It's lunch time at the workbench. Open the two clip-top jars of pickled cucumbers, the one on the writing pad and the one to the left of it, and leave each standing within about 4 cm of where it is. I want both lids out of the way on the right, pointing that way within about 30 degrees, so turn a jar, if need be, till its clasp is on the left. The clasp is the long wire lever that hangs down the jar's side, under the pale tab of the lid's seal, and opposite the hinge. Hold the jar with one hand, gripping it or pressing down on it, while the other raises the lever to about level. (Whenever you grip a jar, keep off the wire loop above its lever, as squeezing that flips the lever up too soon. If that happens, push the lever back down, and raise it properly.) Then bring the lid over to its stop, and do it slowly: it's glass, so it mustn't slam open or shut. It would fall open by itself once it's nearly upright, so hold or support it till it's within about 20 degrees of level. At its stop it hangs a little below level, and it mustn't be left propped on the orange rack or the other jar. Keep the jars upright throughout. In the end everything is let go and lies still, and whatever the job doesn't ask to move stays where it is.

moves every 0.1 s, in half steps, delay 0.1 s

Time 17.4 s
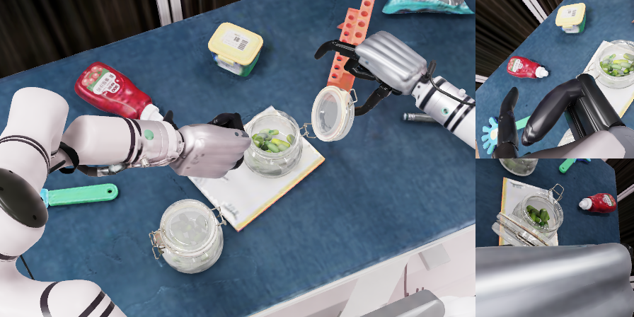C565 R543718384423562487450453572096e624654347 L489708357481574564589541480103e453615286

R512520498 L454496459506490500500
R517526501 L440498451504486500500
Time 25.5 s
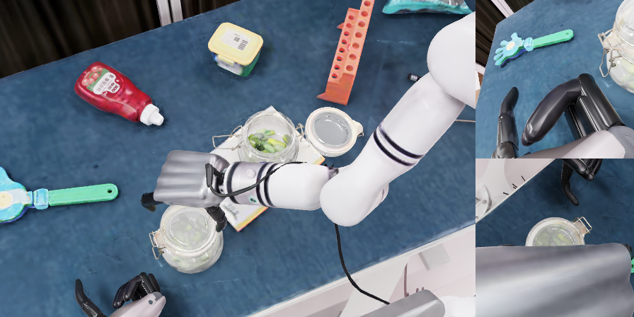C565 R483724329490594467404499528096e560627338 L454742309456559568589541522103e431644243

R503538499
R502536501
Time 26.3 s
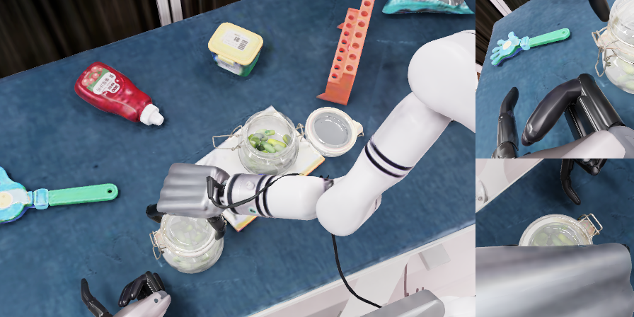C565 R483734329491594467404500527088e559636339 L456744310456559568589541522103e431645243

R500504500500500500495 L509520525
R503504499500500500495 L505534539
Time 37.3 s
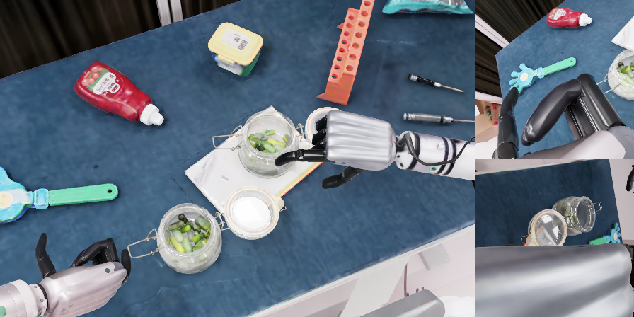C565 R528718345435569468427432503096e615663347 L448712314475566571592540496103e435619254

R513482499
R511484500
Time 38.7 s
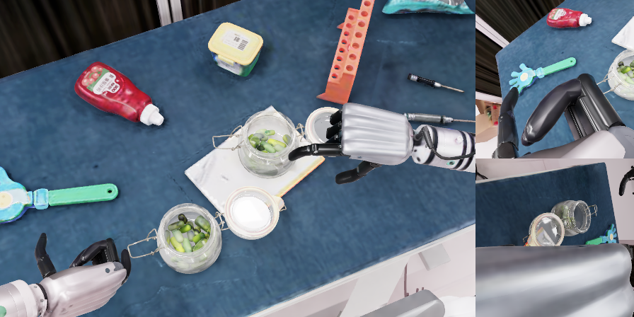C565 R532712344435569468427432503096e618658348 L448712314475566571592540496103e435619254

hold
hold
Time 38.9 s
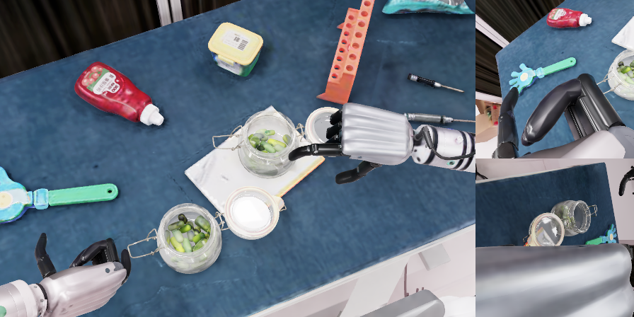C565 R532712344435569468427432503096e618658348 L448712314475566571592540496103e435619254

hold
hold
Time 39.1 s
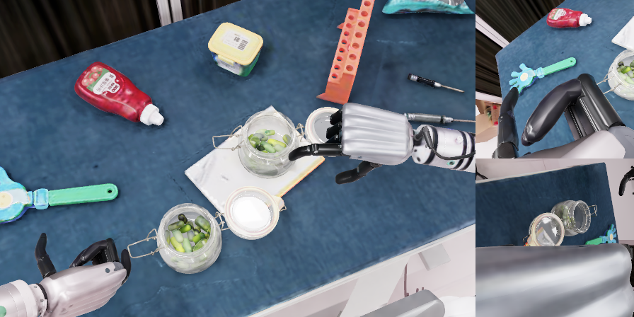C565 R532712344435569468427432503096e618658348 L448712314475566571592540496103e435619254

hold
hold
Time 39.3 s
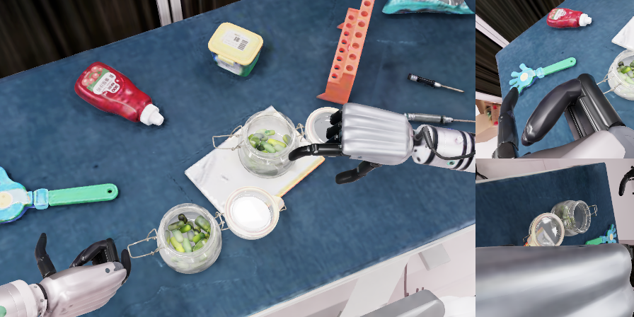C565 R532712344435569468427432503096e618658348 L448712314475566571592540496103e435619254

done
